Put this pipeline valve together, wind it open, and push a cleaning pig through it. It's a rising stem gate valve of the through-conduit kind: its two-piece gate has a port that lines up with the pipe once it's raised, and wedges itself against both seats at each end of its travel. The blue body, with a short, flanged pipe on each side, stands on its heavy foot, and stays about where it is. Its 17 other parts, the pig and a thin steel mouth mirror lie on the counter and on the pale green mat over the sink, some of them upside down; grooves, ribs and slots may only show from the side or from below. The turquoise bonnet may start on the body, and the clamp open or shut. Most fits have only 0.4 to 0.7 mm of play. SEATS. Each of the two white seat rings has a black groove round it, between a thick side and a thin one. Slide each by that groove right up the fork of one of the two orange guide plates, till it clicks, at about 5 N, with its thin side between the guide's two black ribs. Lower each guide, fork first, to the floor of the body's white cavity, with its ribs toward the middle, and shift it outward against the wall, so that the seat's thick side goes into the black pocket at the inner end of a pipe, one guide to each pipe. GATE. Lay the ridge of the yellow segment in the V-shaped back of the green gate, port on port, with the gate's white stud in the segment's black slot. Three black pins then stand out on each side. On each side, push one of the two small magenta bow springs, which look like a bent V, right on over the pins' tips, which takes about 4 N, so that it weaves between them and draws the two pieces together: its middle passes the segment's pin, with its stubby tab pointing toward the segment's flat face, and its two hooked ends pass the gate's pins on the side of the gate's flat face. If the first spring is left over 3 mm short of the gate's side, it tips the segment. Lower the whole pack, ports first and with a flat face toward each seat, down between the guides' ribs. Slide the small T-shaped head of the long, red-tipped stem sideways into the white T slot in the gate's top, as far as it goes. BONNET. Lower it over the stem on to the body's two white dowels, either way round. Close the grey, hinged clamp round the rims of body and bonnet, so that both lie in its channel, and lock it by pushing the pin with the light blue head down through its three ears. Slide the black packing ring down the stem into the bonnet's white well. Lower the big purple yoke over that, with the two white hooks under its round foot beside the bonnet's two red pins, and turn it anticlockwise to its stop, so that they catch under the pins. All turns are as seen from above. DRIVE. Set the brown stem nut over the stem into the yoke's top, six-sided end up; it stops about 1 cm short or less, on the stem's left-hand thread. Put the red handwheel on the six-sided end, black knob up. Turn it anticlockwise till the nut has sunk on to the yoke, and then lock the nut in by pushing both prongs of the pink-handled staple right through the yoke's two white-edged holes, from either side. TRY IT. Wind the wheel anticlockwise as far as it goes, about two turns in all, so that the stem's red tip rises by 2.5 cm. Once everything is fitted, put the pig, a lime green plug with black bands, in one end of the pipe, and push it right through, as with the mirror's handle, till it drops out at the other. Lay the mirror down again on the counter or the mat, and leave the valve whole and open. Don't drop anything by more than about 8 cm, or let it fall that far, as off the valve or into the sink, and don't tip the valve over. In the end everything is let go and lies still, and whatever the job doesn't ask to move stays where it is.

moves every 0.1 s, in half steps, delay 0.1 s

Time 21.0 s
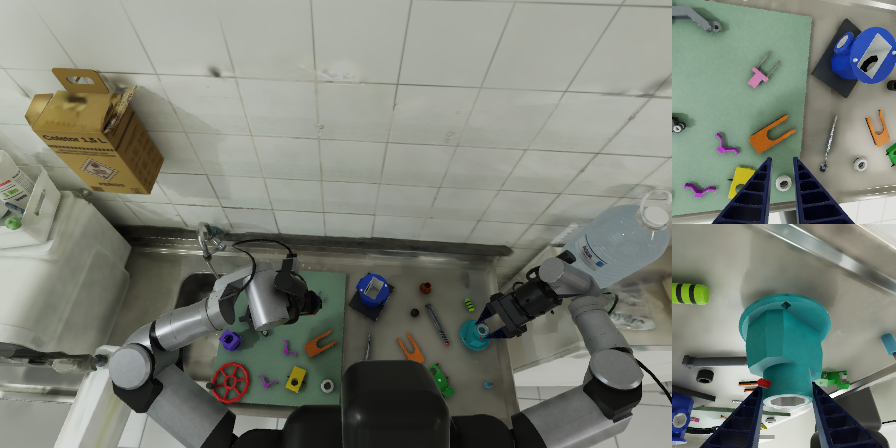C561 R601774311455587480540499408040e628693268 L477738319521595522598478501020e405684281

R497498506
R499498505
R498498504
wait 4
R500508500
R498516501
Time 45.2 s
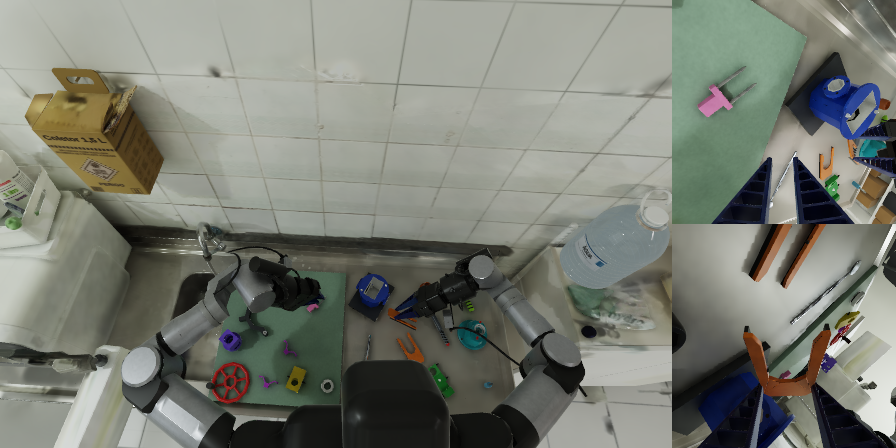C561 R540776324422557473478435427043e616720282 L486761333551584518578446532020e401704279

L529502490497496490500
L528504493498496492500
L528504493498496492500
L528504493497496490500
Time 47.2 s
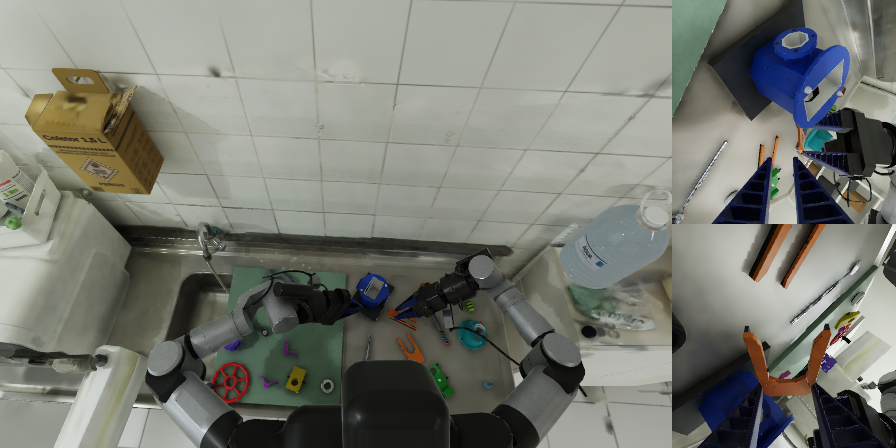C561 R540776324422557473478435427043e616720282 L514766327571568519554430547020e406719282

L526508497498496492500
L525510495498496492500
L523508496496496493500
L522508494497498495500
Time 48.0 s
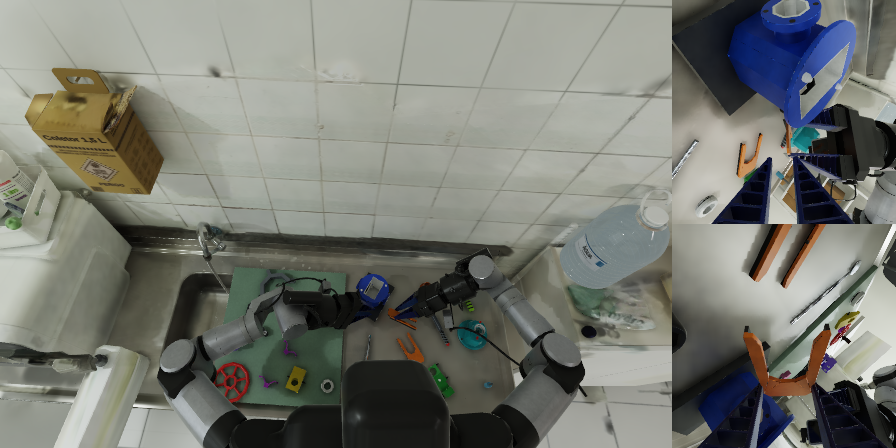C561 R540776324422557473478435427043e616720282 L523768326576562521545427552020e410726282

L510504497
L508504498
L509504499499500498500
L509504499500498496500
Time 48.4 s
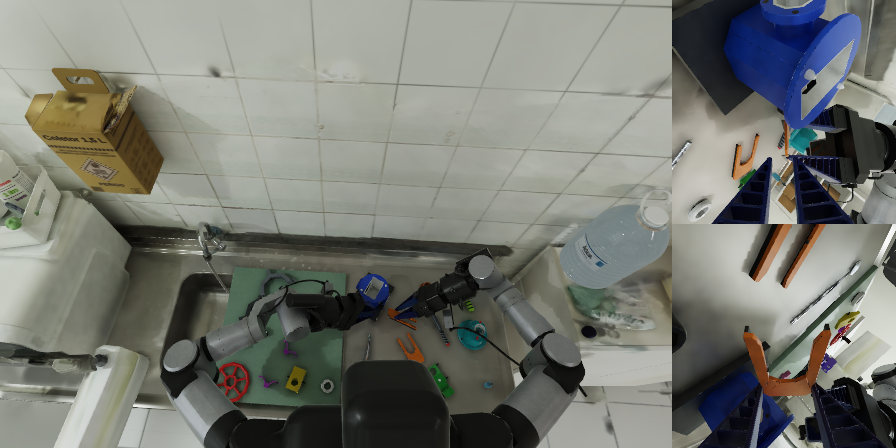C561 R540776324422557473478435427043e616720282 L525769325577561521543427553020e411728282

L507506500
L508506498
L509502499499500498500
L505502501
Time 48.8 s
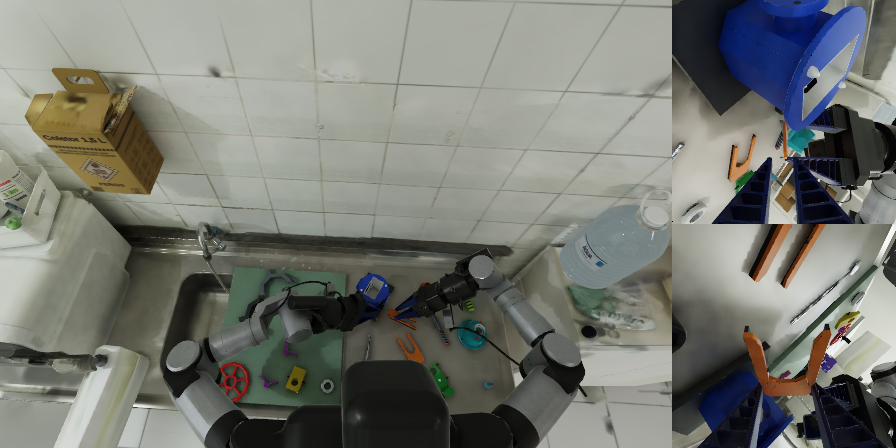C561 R540776324422557473478435427043e616720282 L527769325578559522541426553020e412729282

L505504501499498498500
L506504499
L506504499498498497500
L506504499
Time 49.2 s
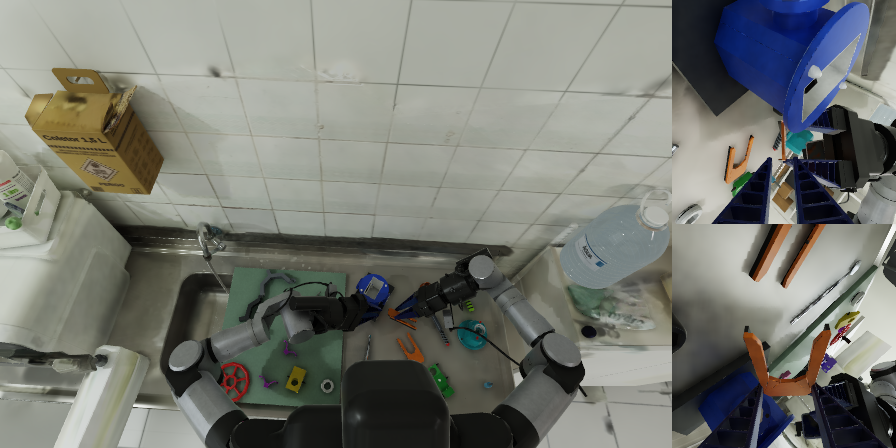C561 R540776324422557473478435427043e616720282 L528770325579558522540426554020e413730282

L505504501
L505504501
L507504500499498498500
L507504500
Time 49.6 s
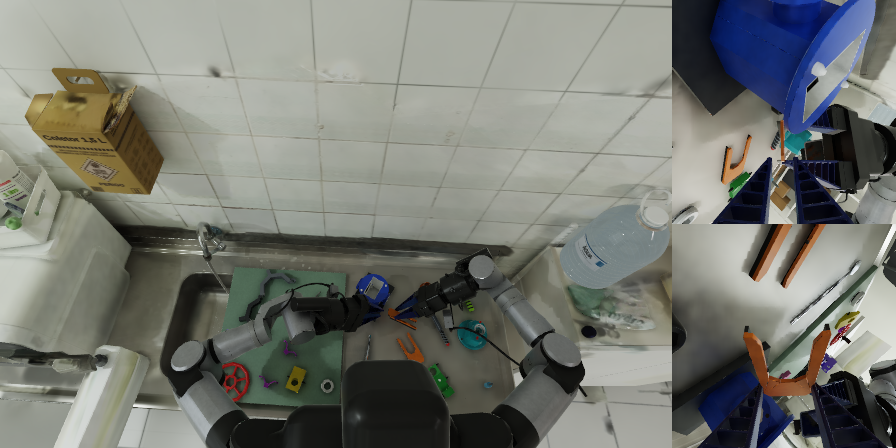C561 R540776324422557473478435427043e616720282 L530770325579557522538425554020e413732282

hold
hold
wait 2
L504504502
L508508502
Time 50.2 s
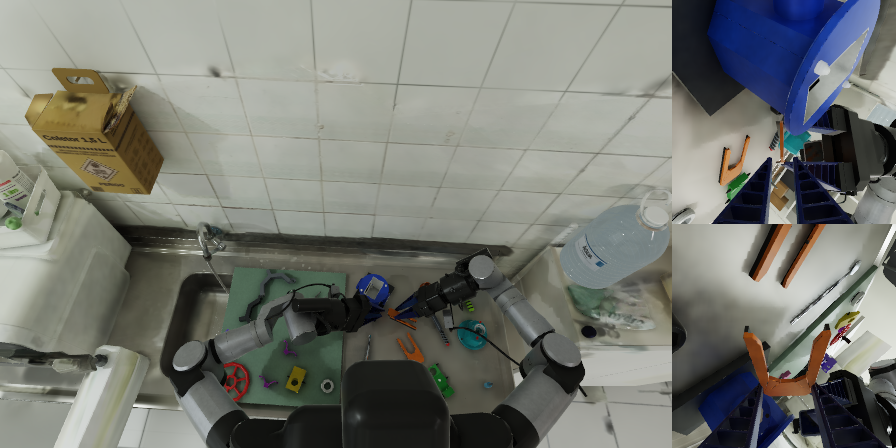C561 R540776324422557473478435427043e616720282 L530771325579557522538426555020e414733282

L512508500
L510508501499502503500
L510508501
L509504504
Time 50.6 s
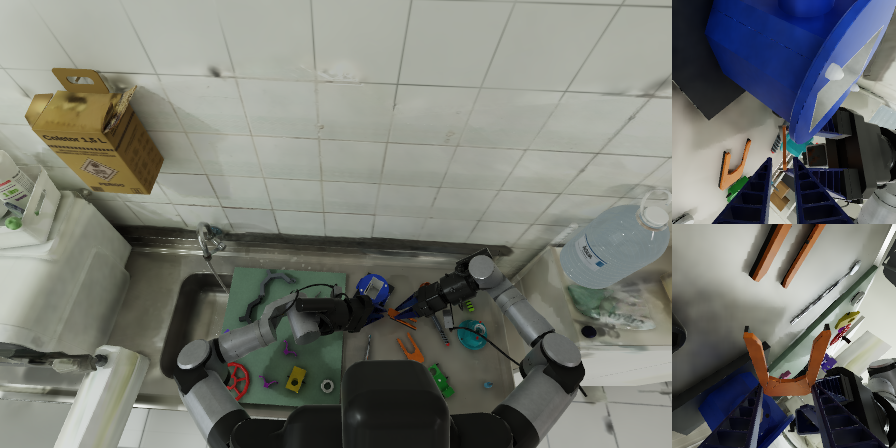C561 R540776324422557473478435427043e616720282 L533773326579558522539426555020e416734283

L508504502
L506504503
L507504500
L505504501
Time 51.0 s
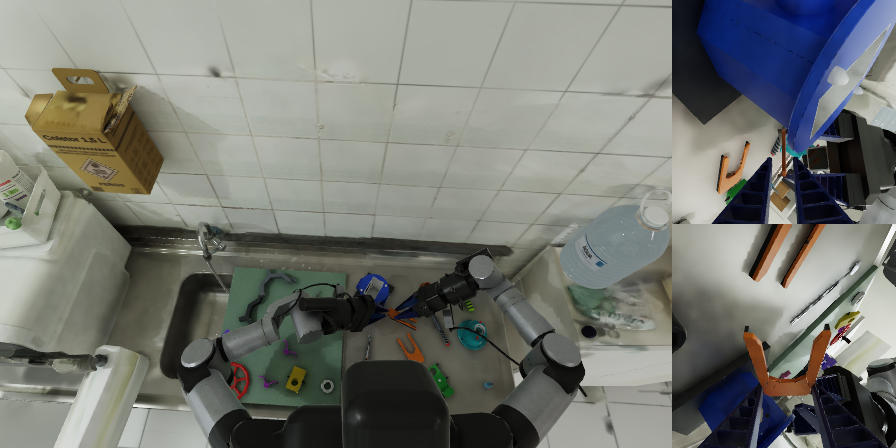C561 R540776324422557473478435427043e616720282 L534774326579558522539426555020e418735284

L505504501
L506504503
L508502502
L505500501
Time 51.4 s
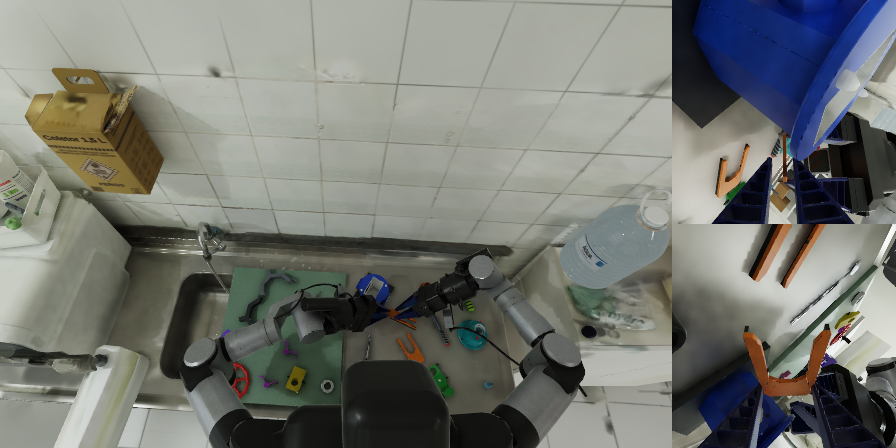C561 R540776324422557473478435427043e616720282 L535775326579558522539426555020e419736284

L504502502
L504504502
L506504503
L508502502
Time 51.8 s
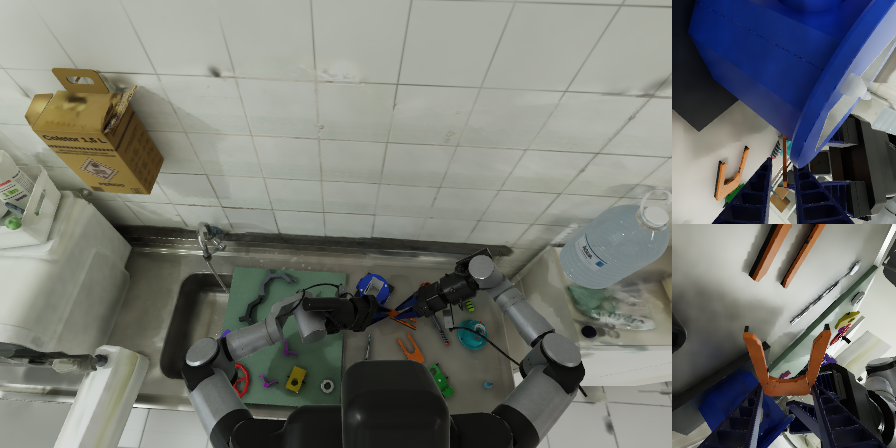C561 R540776324422557473478435427043e616720282 L536776326579558522539426555020e420736284

L505500501
hold
hold
L501500502500500500480
